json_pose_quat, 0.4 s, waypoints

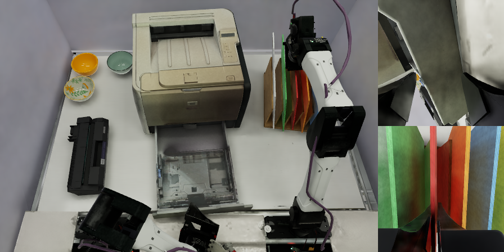R 516 -334 193, 62 -26 -74, -12 -96 24, 4. L 27 31 52, 79 -27 -55, -52 18 -83, 65. Camera -167 46 958, 50 0 -87, 0 -100 0
{"right": {"position": [0.516, -0.334, 0.193], "rotation": [0.132, 0.933, -0.018, 0.334], "gripper": 0.004}, "left": {"position": [0.027, 0.031, 0.052], "rotation": [0.277, -0.510, 0.718, -0.385], "gripper": 0.065}}

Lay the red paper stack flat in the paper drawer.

{"right": {"position": [0.474, -0.327, 0.252], "rotation": [0.107, 0.935, -0.026, 0.338], "gripper": 0.000}, "left": {"position": [0.013, 0.034, 0.044], "rotation": [0.252, -0.520, 0.726, -0.373], "gripper": 0.063}}
